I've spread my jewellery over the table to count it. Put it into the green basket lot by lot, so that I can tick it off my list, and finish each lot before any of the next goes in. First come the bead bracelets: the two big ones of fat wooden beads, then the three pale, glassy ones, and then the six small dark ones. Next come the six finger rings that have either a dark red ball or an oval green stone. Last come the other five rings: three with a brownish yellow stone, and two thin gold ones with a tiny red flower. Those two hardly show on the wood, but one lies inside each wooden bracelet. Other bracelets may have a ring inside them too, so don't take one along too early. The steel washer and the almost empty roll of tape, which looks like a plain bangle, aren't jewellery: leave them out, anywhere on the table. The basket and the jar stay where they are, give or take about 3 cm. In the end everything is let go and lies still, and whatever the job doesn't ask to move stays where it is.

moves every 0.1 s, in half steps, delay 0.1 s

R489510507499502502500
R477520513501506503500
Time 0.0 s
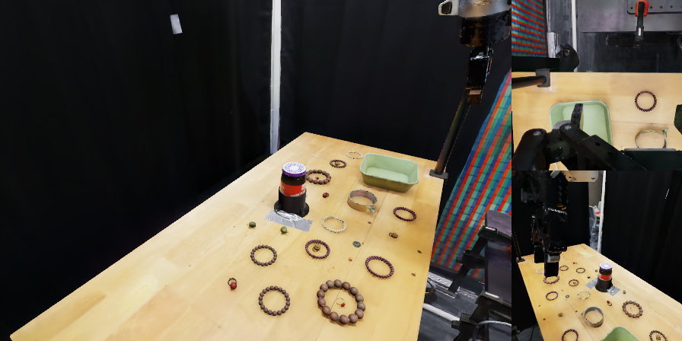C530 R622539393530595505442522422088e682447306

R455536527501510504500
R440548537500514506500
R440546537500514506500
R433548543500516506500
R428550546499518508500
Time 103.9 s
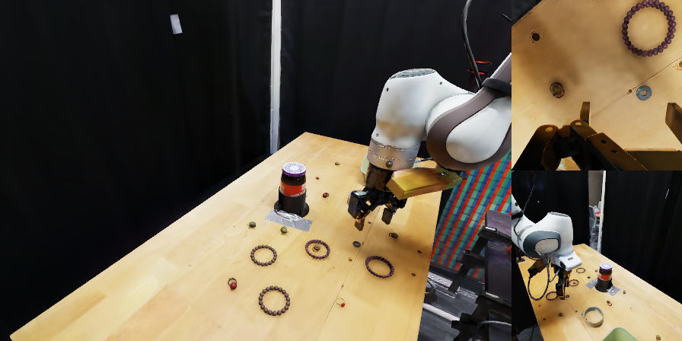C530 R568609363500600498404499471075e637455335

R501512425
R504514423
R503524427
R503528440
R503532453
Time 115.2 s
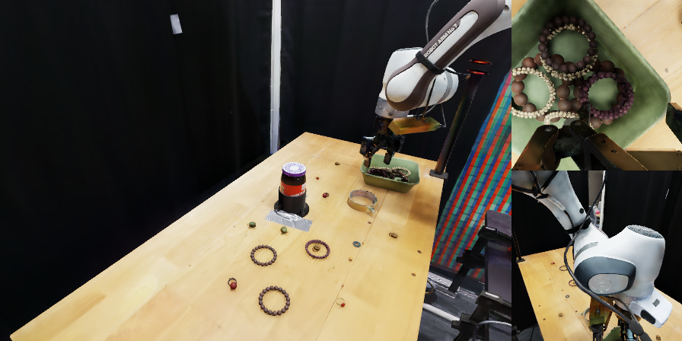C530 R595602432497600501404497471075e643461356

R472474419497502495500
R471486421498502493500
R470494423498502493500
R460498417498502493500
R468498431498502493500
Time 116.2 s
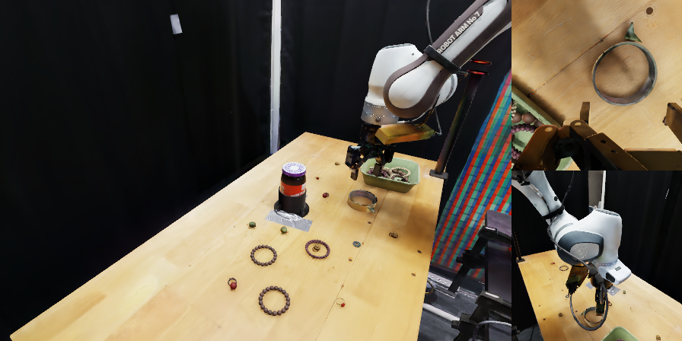C530 R576602407498600498404498471075e640458347

R460500436503504497500
R453502430503504497500
R462502441
R460504441
R459506440
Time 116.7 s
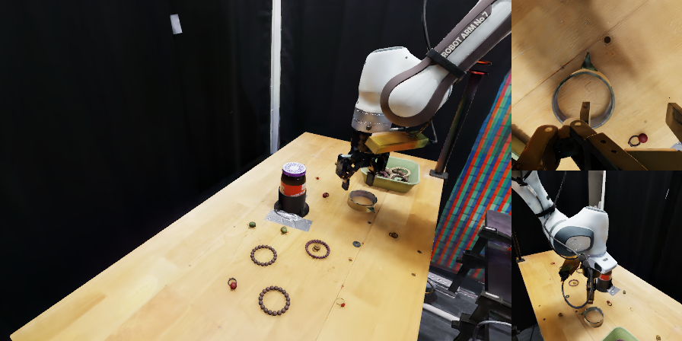C530 R568602397498600498404498472075e637458344

R450508433
R459508446
R455510445
R451512444
R442514439
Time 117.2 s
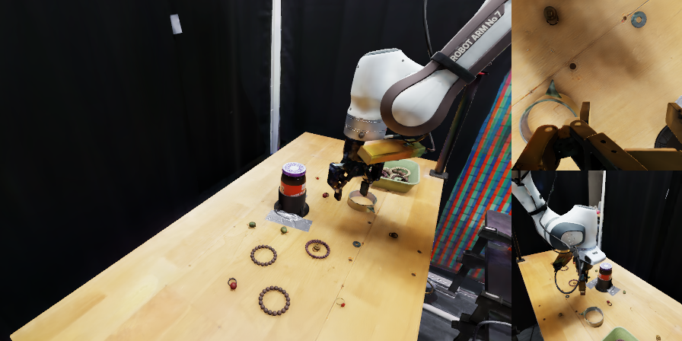C530 R558602384498600498404498472075e634459341

R450514452
R447518451
R445520448
R437520442
R448520452
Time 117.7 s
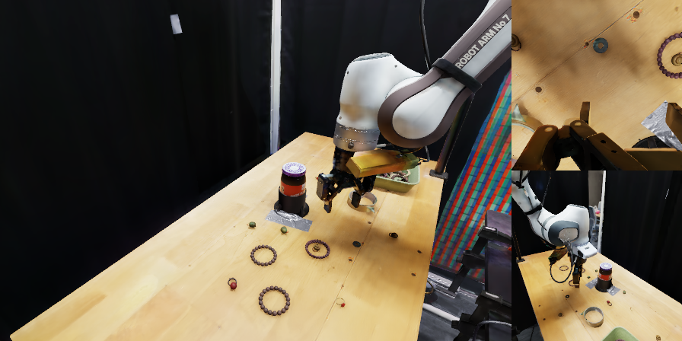C530 R550603374498600498404498472075e631460339

R447528451
R447536451503504497500
R445540450503504497500
R449550456
R458556467
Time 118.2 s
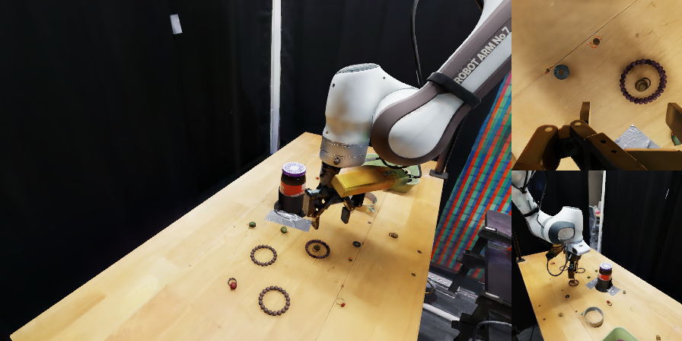C530 R540607363499600498404498472075e625464337

R467556479
R478544491
R484540497
R489536501
R491534501
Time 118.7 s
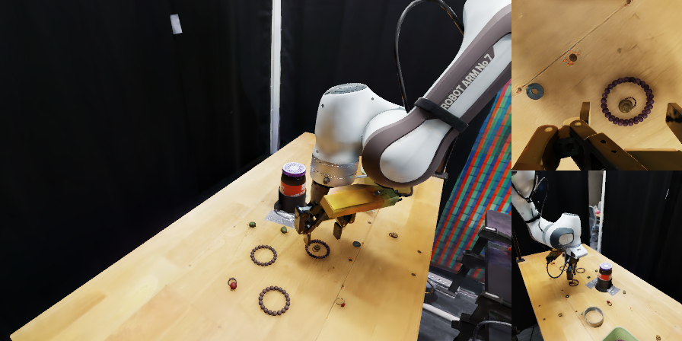C530 R537615360499600498404498473075e619468338

R493532502
R494526500
R494524500
R496526501
R495528503
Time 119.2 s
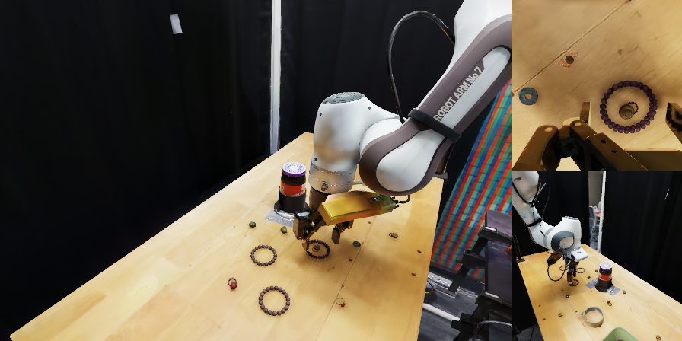C530 R537618360499600497404498473075e617470339

R495524503
R495520503
R495514503
R497510503
R497508503
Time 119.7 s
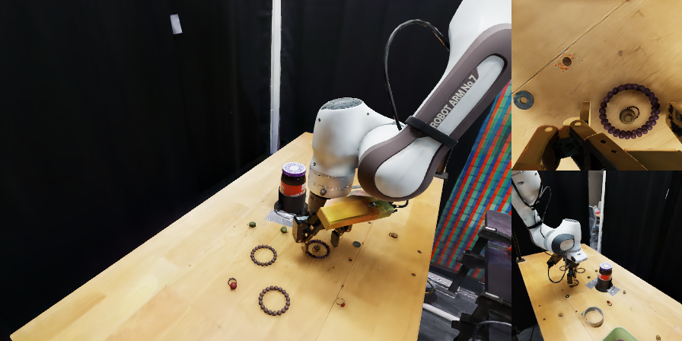C530 R536620360499600498404499473075e616472339

R499506502
R499504502
hold
hold
hold
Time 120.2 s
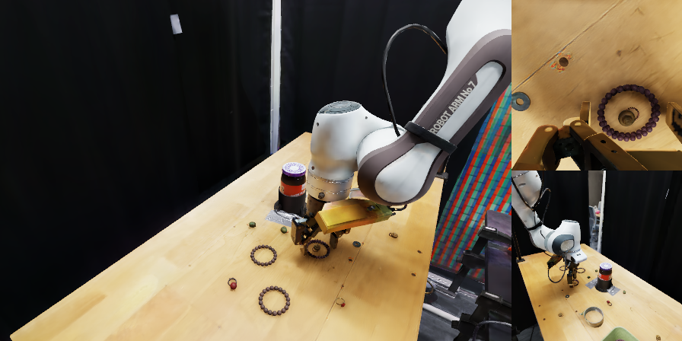C530 R536621360500600500404499474075e615472338

hold
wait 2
R502498501500500500460
R502498501500500500460
R502498501500500500460
R502498501500500500460
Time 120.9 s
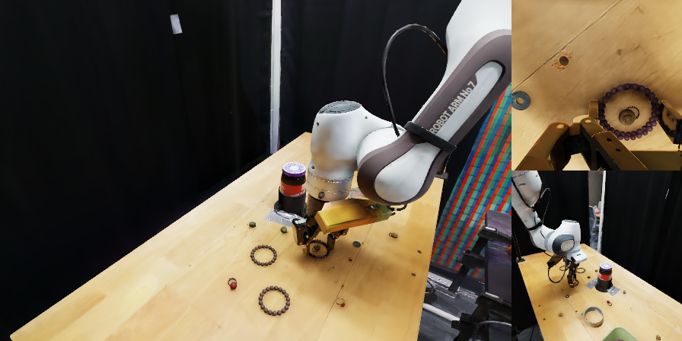C530 R536621360500600500404499474059e615472338

R503498499500500500460
R503498499500500500460
R503498499500500500460
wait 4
R503484499
R502468501
R518444514
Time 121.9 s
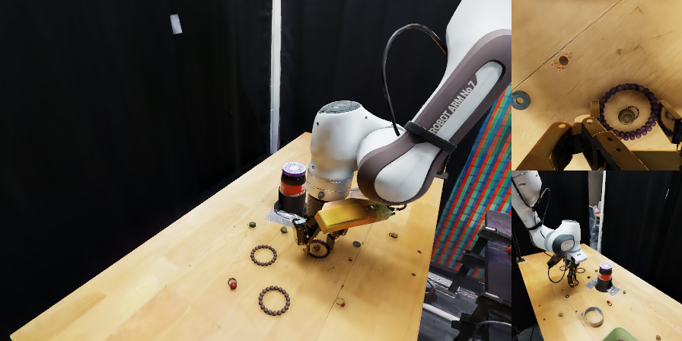C530 R536620360499600500404499474059e616471338

R537424527
R564428542
R584436553497498495490
R595450558496496494490
R577466540496496494490
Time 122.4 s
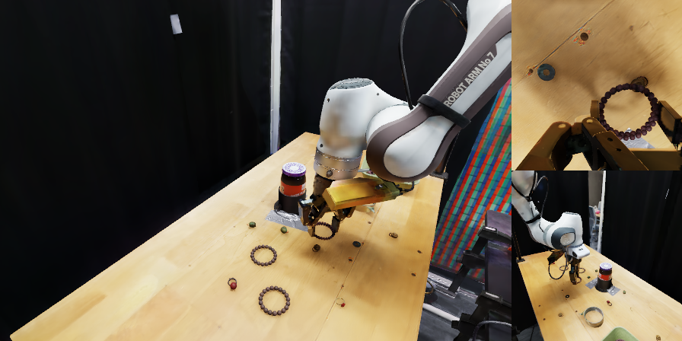C530 R542610369498600502403498475059e623465338

R576474537496496494490
R576478537495496496490
R582480546495496496490
R568482537494496498490
R567480541494496498490
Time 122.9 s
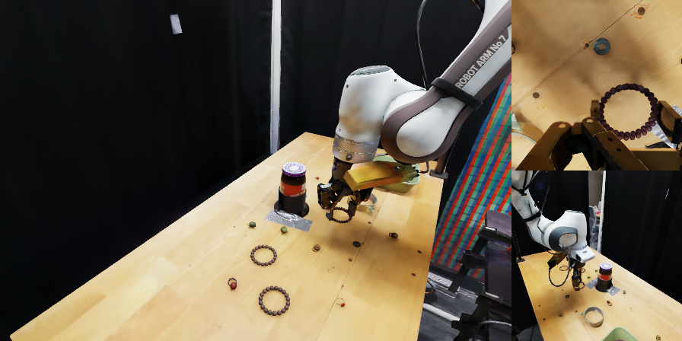C530 R555608378500600502403500475059e630461340

R569480541494496500490
R575480548
R562482537
R562482541
R562480543
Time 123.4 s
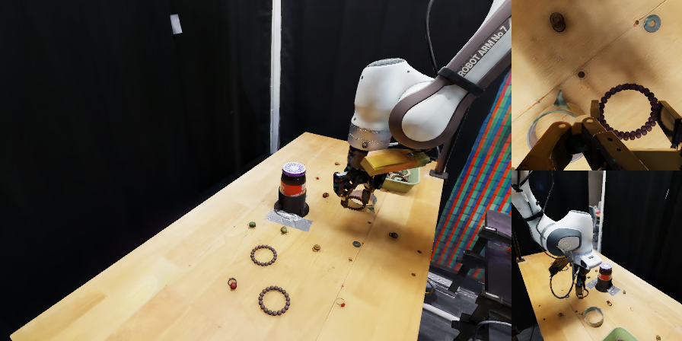C530 R566606388500600501403501474059e635458342

R567480551
R556482541
R557482546
R557482550
R563482558
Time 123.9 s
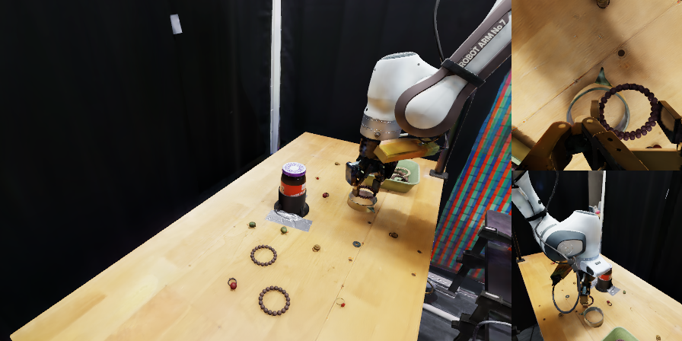C530 R576604398500600501403501474059e640457343

R551484544
R550484548
R548482552
R553480562
R543482550
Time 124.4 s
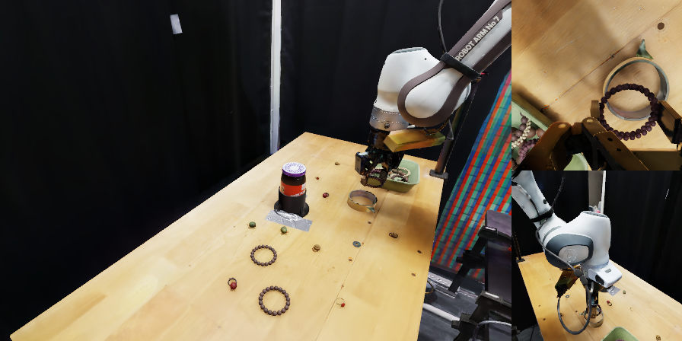C530 R586602409500600502403500474059e643456346

R538482557494498500490
R534482564494498500490
R535482574494498500490
R526486561494496500490
R526498568494496500490
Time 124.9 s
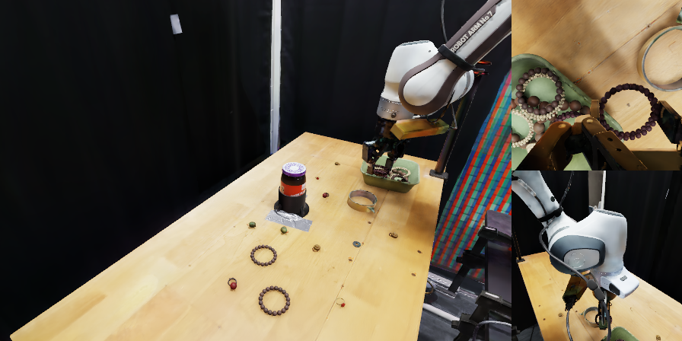C530 R594599422500600503403501475059e645457349

R525508571492496499490
R526514576492496499490
R523526571492496499490
R519536559491496501490
R512540546491496501490
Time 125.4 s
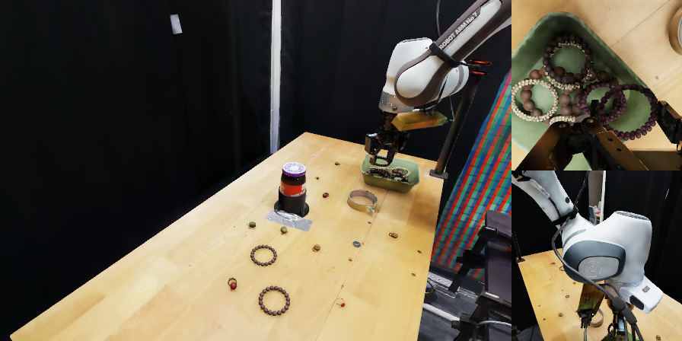C530 R600600433500600503403501474059e645459353

R505532531491498501490
R499530521493498502490
R496528513495496503490
R495528509495496503490
R494528511495496503490
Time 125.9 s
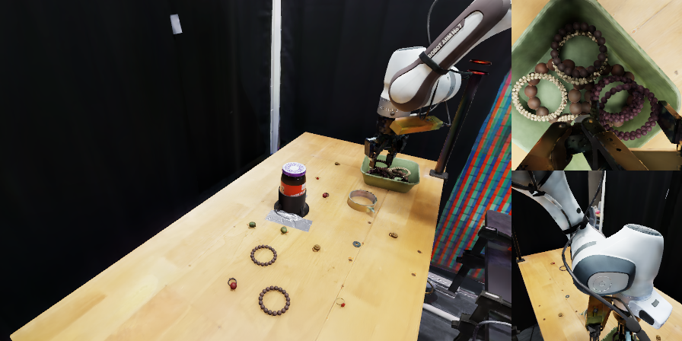C530 R602605436501600501403502474059e643462358

R494522513
R492522512
R492522512
R492524510
R492522510498498506490
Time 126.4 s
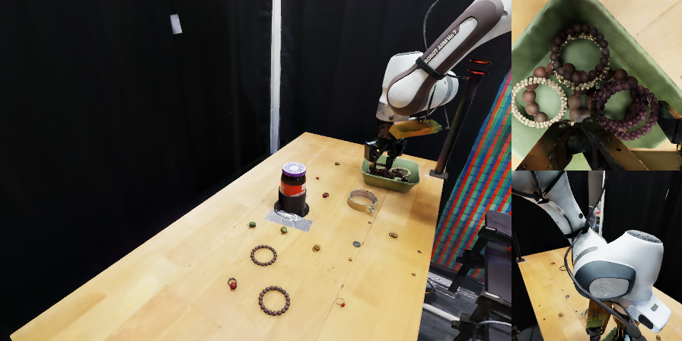C530 R602608435502600500403502474059e642464359

R492518510498498506490
R492512510498498506490
R492508510498498506490
R491506510498498506490
R491506510
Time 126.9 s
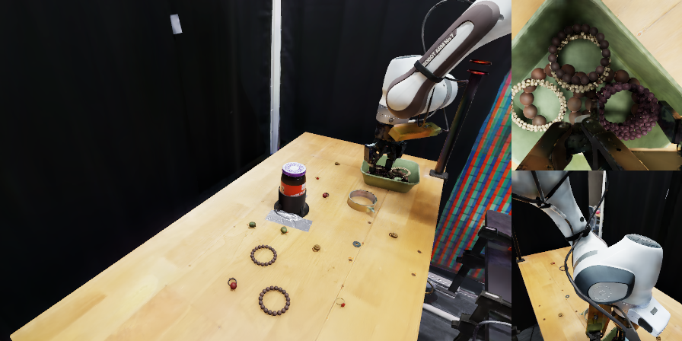C530 R602610436501600500403501474059e641464360

R494506506
R494504504
R497502501
hold
hold
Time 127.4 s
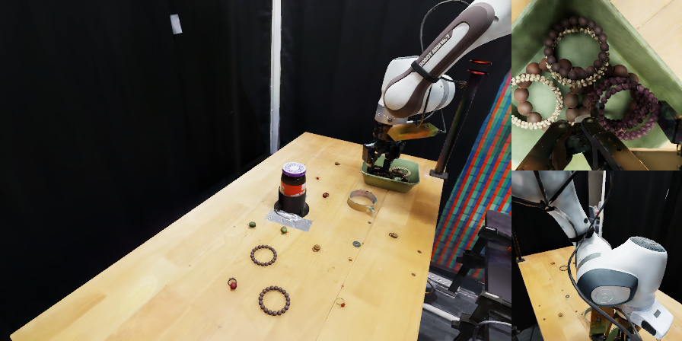C530 R601611437499600499404499473059e641465361

hold
hold
R501498498500500500514
R501496498500500500509
R501482496500500500509
R502466492
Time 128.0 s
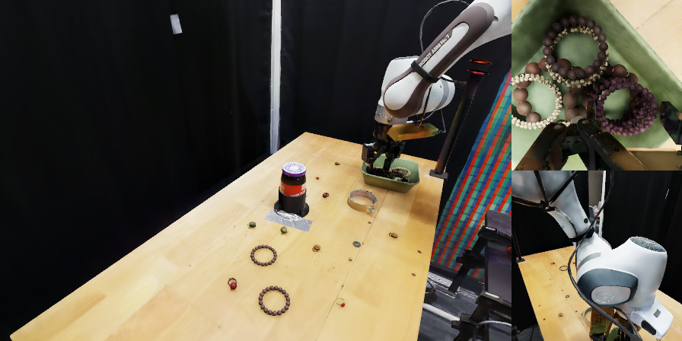C530 R601611437499600499404499473068e641465361

R491440476500500500510
R480418458501500498510
R462430435497500497508
R449450418
R441472409497502495500
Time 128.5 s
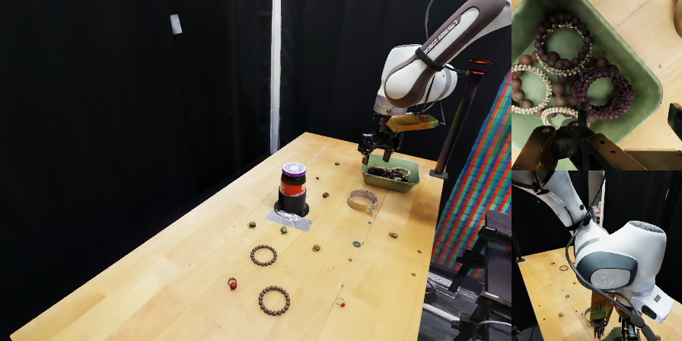C530 R594601434497600501404497472078e642462357

R461488426498502493500
R462498429498502493500
R460500434498504493500
R451500431500504494500
R462500443500504494500
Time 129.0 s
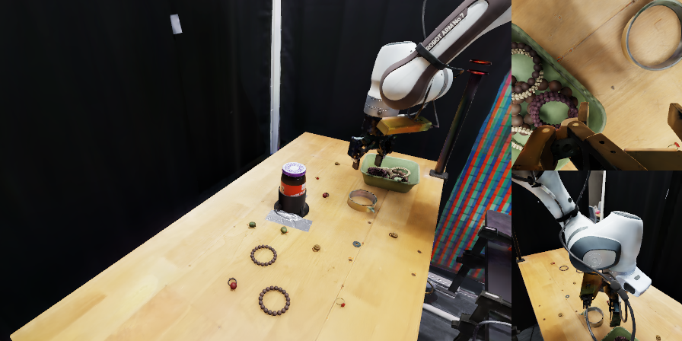C530 R583601422497600499404497472078e640460352

R457502440500502494500
R454504441500502494500
R445506436500504494500
R458506448502504494500
R454508449502504494500
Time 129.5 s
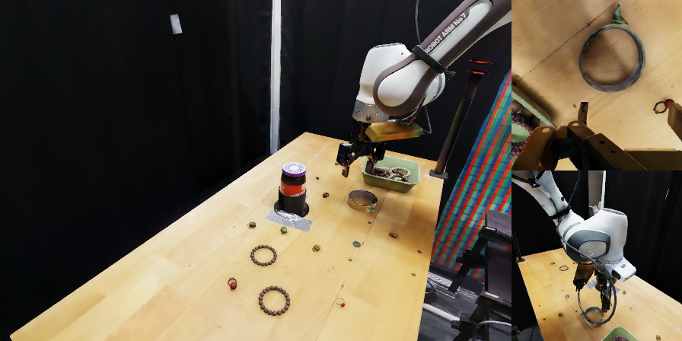C530 R571601411497600499404497472078e637460349

R447510449502504494500
R438514446502504494500
R447512455502502494500
R445514455502502494500
R441514455502502494500
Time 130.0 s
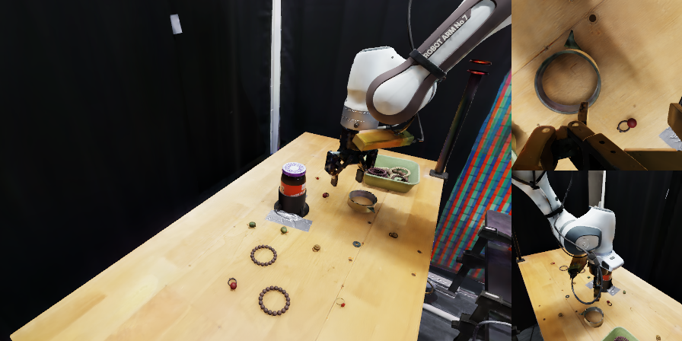C530 R561602402497600498404497472078e633461347

R435514449502504494500
R446512459502504492500
R445514457502504492500
R443514454502504492500
R437514448502502492500
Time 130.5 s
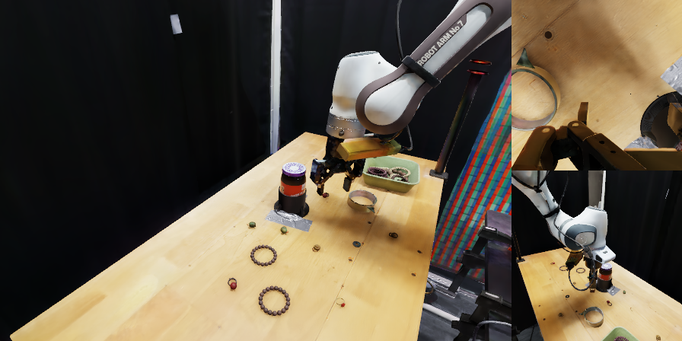C530 R548604392496600499404496472078e628464345

R451512457502502492500
R448512454501502492500
R446514453501504492500
R438514446501504490500
R451512457501504490500
